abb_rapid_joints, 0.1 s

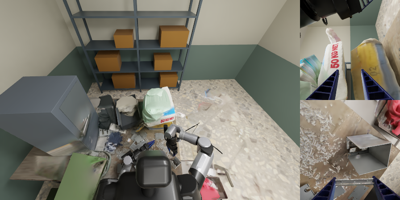R joints -79 -61 76 -96 -96 90 22, 300 -234 138, -27 -15 -95, -81 -50 31, 58. L joints -1 6 -16 -104 89 38 -95, 389 -69 203, 53 -85 0, 1 0 -100, 38. Camera -60 0 1253, 69 -4 -72, -5 -100 1
T_ROB_R: MoveAbsJ [-78.7,-61.4,75.9,-96.4,-96.1,90.3,21.9], vmax, fine, tool0;
T_ROB_R: g_MoveTo 57.8;
T_ROB_L: MoveAbsJ [-0.6,5.7,-16.4,-104.4,89.3,37.8,-94.8], vmax, fine, tool0;
T_ROB_L: g_MoveTo 38.2;

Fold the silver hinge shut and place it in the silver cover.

T_ROB_R: MoveAbsJ [-78.3,-61.6,78.2,-99.9,-93.3,91.2,24.9], vmax, fine, tool0;
T_ROB_R: g_MoveTo 47.2;
T_ROB_L: g_MoveTo 38.5;
